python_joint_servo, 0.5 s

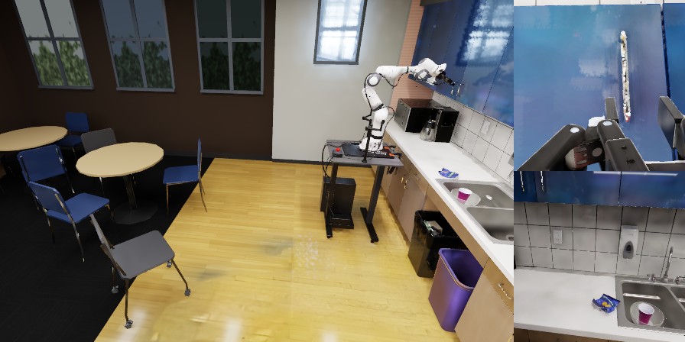R joints -19 -39 14 -129 22 148 -18, 534 -10 723, 84 -1 -54, 1 100 -1, 36. Camera -818 -2785 1165, -12 88 -45, 99 13 0
arm.servo_j([-0.339, -0.672, 0.239, -2.256, 0.377, 2.586, -0.312])
arm.gripper.move(0.036)

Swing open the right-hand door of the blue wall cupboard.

arm.servo_j([-0.322, -0.567, 0.251, -2.260, 0.381, 2.692, -0.327])
